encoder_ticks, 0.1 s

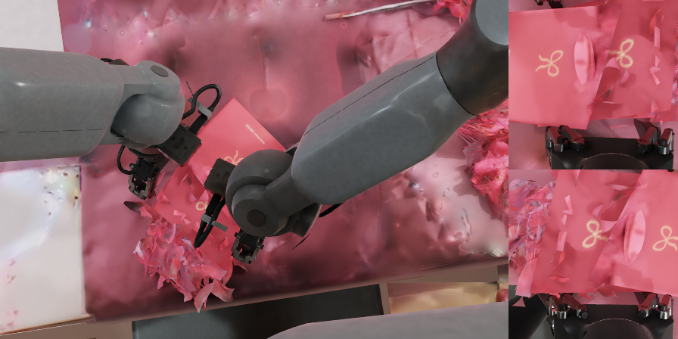R joints 30 77 -106 110 128 -28 37, 283 -7 18, 3 5 -100, 86 -52 0, 85. L joints 146 69 -68 -95 -23 16 37, 382 121 21, -6 -2 -100, -74 68 3, 84. Camera 116 16 1076, 24 -3 -97, -11 -99 0
2384,2929,843,3296,3507,1735,2474,85,3706,2833,1280,970,1785,2232,2474,84

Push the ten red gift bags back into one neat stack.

2383,2931,845,3296,3508,1736,2475,85,3707,2832,1279,970,1786,2233,2474,85
